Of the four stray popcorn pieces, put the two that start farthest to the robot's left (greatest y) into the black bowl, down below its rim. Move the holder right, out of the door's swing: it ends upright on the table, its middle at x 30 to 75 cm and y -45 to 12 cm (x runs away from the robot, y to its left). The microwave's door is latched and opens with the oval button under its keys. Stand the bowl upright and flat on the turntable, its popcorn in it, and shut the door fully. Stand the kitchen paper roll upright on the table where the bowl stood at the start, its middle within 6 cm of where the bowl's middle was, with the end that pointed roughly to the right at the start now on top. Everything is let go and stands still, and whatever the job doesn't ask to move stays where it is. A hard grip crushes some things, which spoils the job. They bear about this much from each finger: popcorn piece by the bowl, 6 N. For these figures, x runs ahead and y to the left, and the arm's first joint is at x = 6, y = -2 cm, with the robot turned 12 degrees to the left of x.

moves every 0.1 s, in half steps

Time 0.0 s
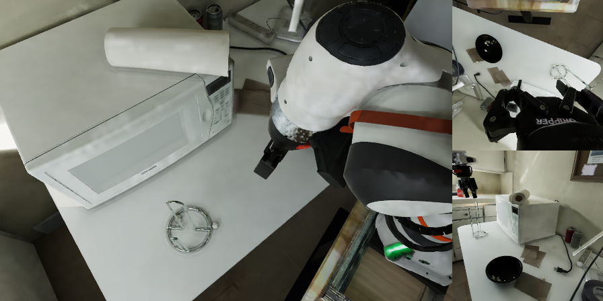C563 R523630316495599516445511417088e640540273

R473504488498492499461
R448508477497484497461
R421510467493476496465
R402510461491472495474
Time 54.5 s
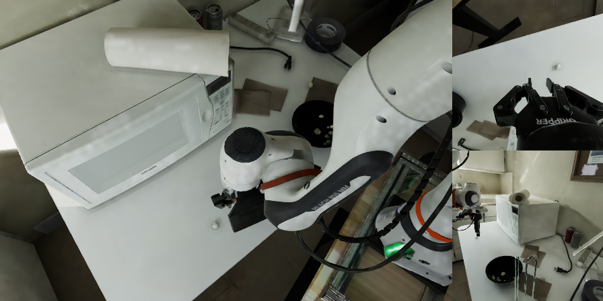C563 R505697308499600501408499460044e581545303

R435516447498506499500
R436520451498508499500
R438522453498508499500
R442522457498506496500
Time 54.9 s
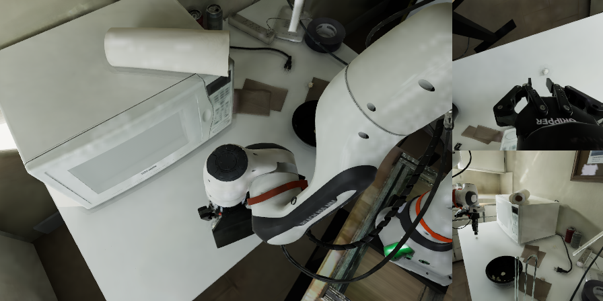C563 R497699301499600500407499464044e576548302

R455520470
R465524483
R475528492
R481530497
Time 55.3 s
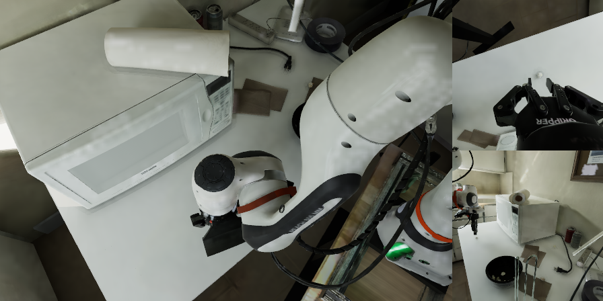C563 R493702298500600500406500465044e571551302

R483530496
R481528494
R480524493
R480524493
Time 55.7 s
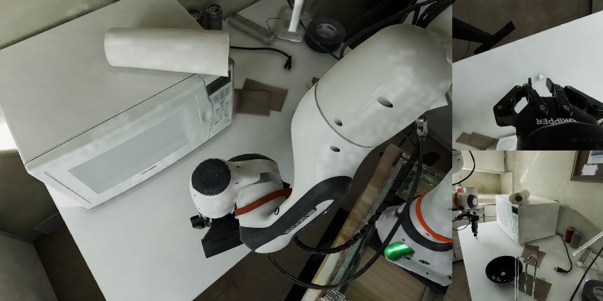C563 R493705297502600500406502465044e569553302

R478522495500502503500
R480516496
R480512496
R481508497
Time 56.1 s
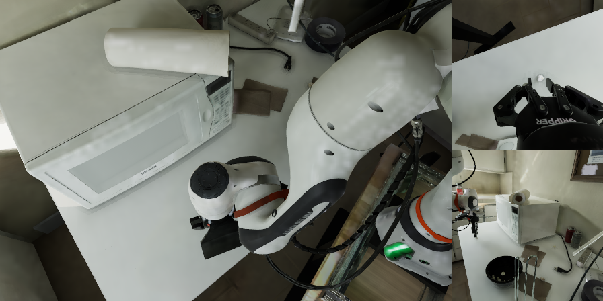C563 R493707297502600501406502465044e567554302

R481504497
R483504496
R483504496
R487504497
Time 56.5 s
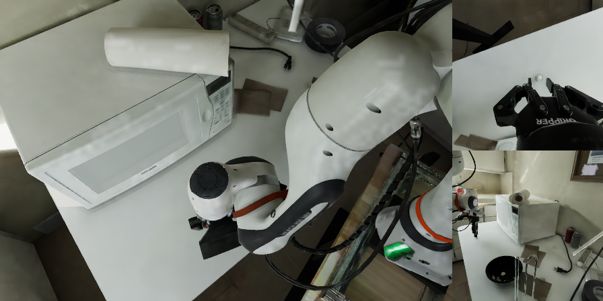C563 R492707297501600501406501465044e567554302

R491504498
R496502499
hold
hold
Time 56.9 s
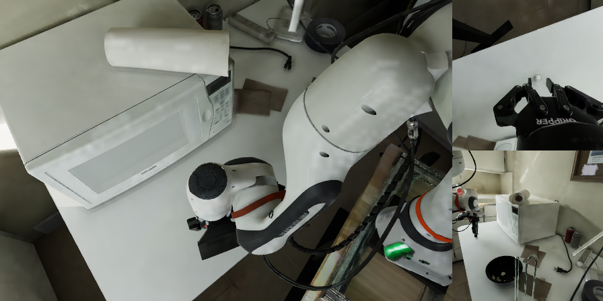C563 R491708297500600500406500465044e566555302

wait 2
R500510500500506500500
R500522500500512500500
R501534498500514500500
R500540497500516500500
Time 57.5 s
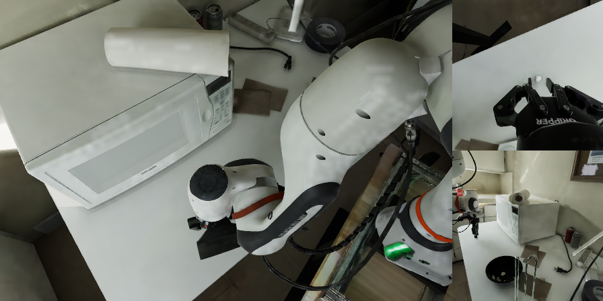C563 R491710297500600501404500470044e565556302

R498532499500512500500
R496520499500508500500
R497508500
hold
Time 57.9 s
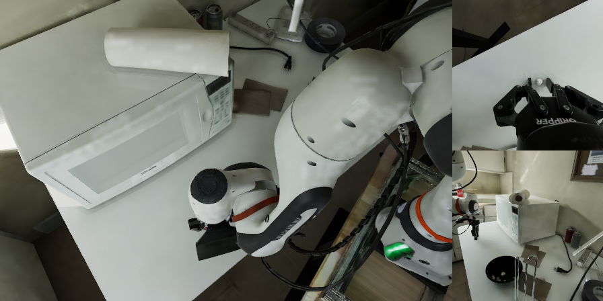C563 R491714296500600500403500474044e562558301

R497498500500500500472
R499500502500500500472
R500500500500500500476
R500500500500500500485
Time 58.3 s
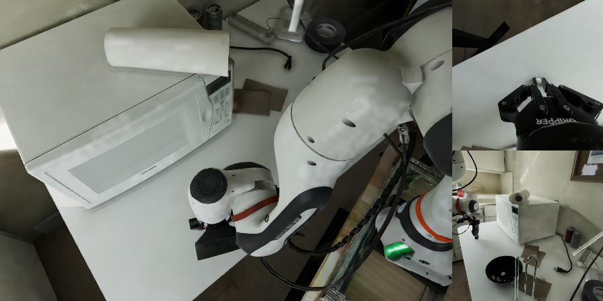C563 R491714297500600501403500475019e562558301

R501500498500500500495
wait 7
R502482501
R502462501
R502446501
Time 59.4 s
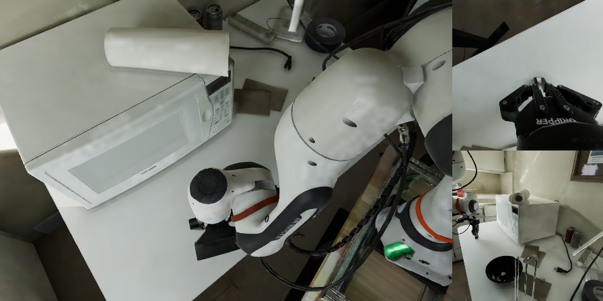C563 R490713297499600501403500475016e563558301

R504432501
R511442499
R517456499
R523472498497500495500
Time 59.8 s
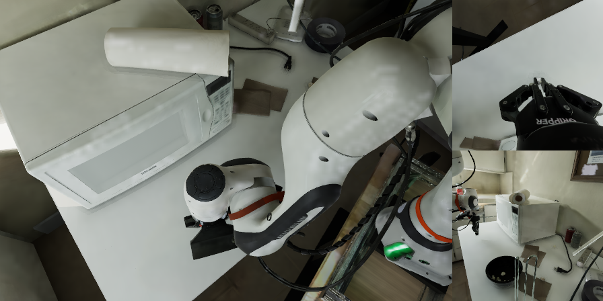C563 R488706297498600502403498474016e566555300

R525484498497502495500
R524488497495502493500
R524488497495502496500
R517486499
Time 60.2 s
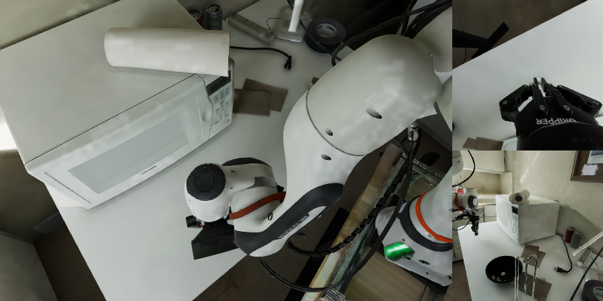C563 R489706296499600501403500476016e567554301

R513488500
R509490502
R504496501
hold
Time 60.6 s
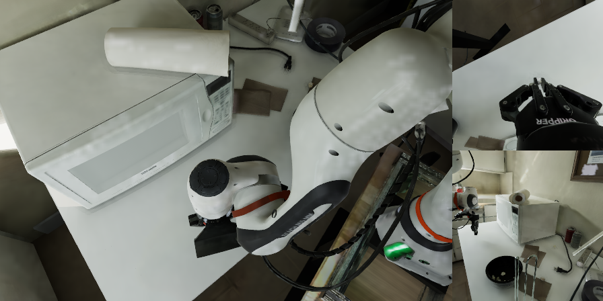C563 R491704297500600500403500475016e569553301

hold
R496504499
R496504499
R496504499
R496504499
R496504499
R496504499
R496504499
R517500520
R538496542
R541494545
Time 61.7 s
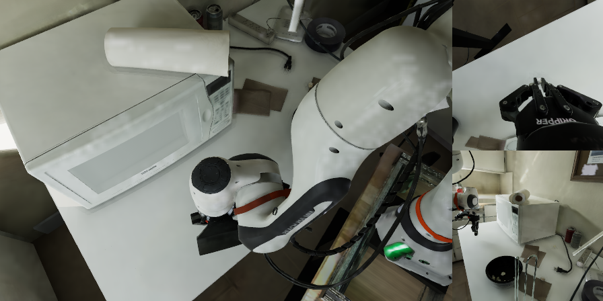C563 R493705299501600500403501475016e569552302

R553488555500498500500
R560480559
R568476563
R572474566
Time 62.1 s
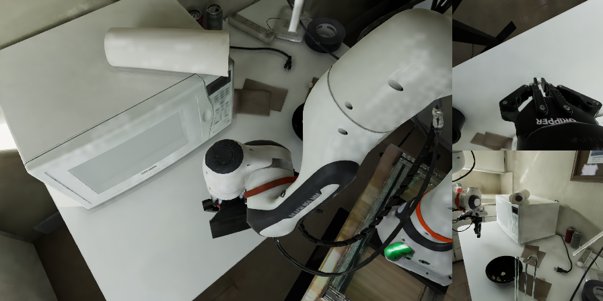C563 R501704308503600500403502474016e573550305

R577472567
R575474566500498506500
R577474567502498507500
R577474567502498507500
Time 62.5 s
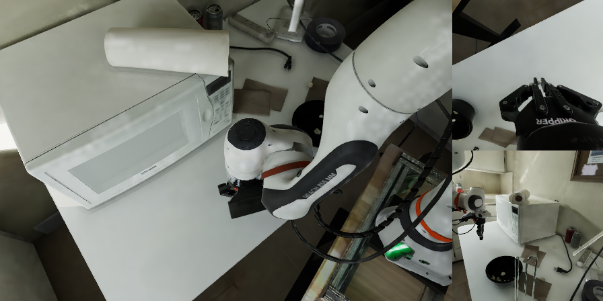C563 R511703318502600499404502473016e580546307

R575474566
R575474569
R575474569
R574474568
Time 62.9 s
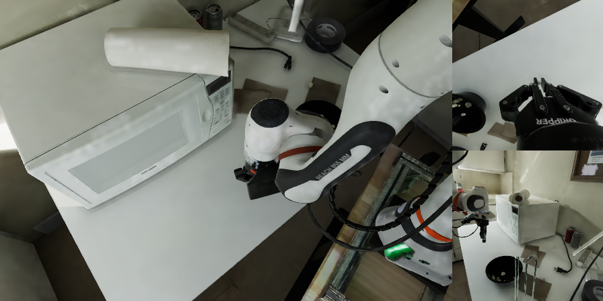C563 R522701328502600499404501473016e586543308

R574474568
R574474568
R572476566
R571476568505496504500
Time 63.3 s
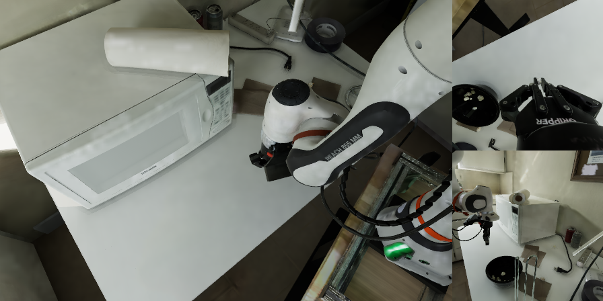C563 R532699338502600499404501473016e592541309

R571476568505494504500
R571476568503492503500
R571476568502486504500
R574474568502480504500
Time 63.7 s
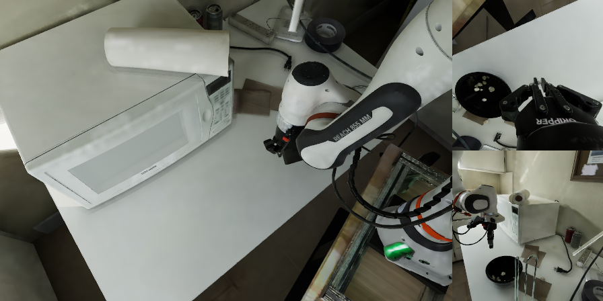C563 R542697349501600499405501468016e597540309

R572474566503478503500
R572474566503468503500
R573472565502460501500
R555476547502468501500
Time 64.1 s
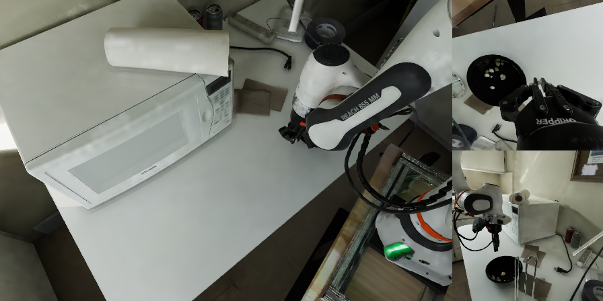C563 R552694359500600500412500453016e602539309

R558480546502468501500
R561484549500464500500
R559486548500466500500
R566490556500472500500
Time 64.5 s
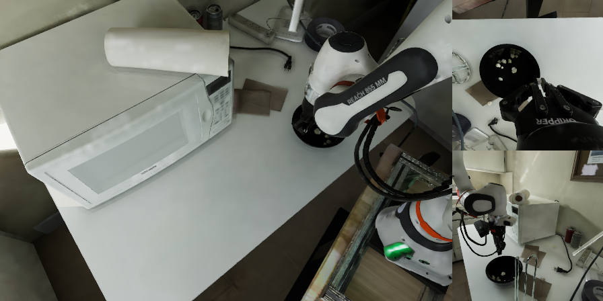C563 R560693367500600500421500439016e605538310

R569494561500476500500
R572498566500478500500
R553498555500484500500
R552508557500486500500
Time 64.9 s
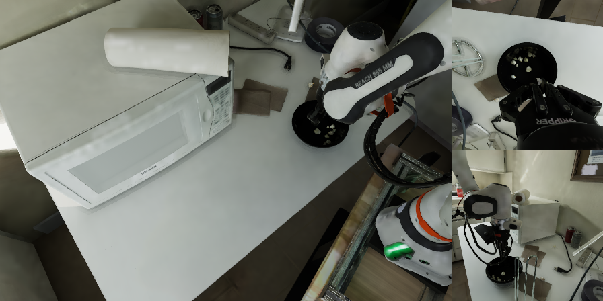C563 R570693374500600500428500431016e607539312

R552518560500486500500
R559526566500486500500
R546554557501490498500
R531578547501492498500
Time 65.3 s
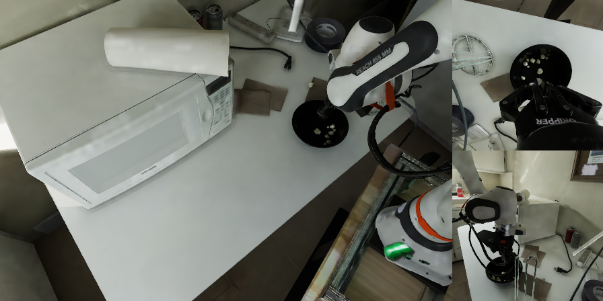C563 R578696380499600499432499426016e606540317

R513574532
R501572524
R496564523
R495544522
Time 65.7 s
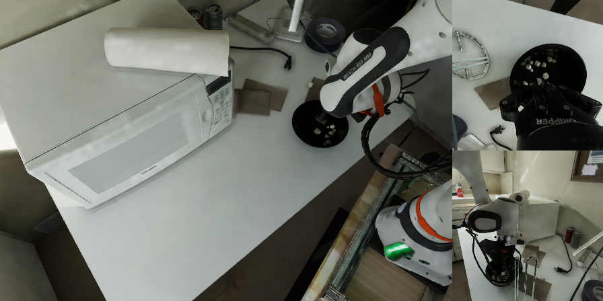C563 R579706381500600498434499425016e601545326

R496528523
R498514521504500501527
R498504521506500502527
R498500521506500502524
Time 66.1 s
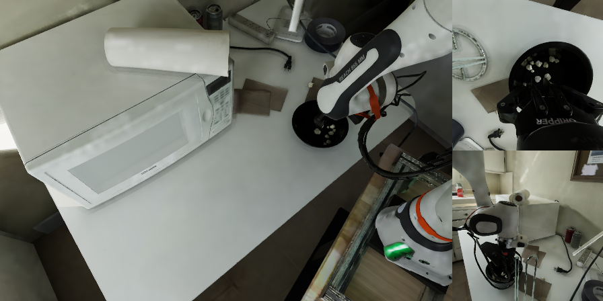C563 R579708382500600498434499425033e599547328

R497500519504500501515
R498502514504502501506
R499504510
R499504504
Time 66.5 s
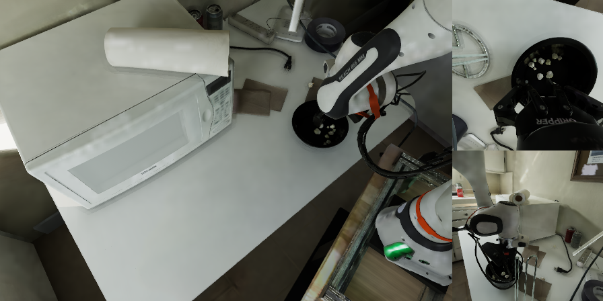C563 R579708384500600500434500425043e599547329

hold
hold
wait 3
R501480498
R501460498
